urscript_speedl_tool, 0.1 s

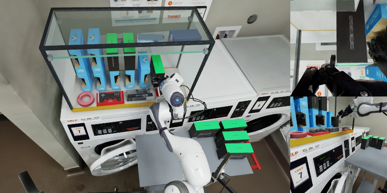R 154 844 757, -11 51 85, -99 -1 -12, 74. Camera 1028, 5 81 58, 100 -7 0

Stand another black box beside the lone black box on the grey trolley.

speedl(in_tool([-0.004, -0.009, 0.045, 0.00, 0.00, 0.00]), a=5)
rq_move(9)
